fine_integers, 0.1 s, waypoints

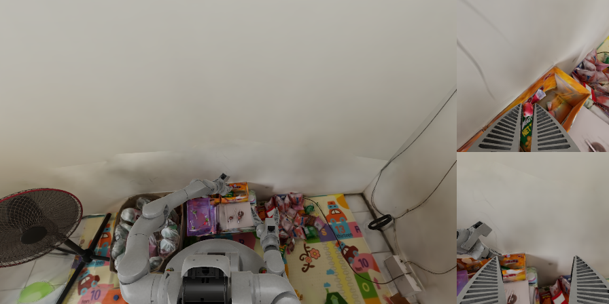R 409 -247 551, 93 -1 -36, -1 -100 1, 119. L 684 -71 324, 50 -38 -78, -64 -77 -3, 17. Camera -125 -64 1653, 64 0 -77, 0 -100 0
40869,-24735,55110,25811,-63,17744,11871,68436,-7093,32388,26169,-9707,9395,1748

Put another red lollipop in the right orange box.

40869,-24735,55110,25811,-63,17744,11870,68530,-7588,29697,26216,-9825,9099,485
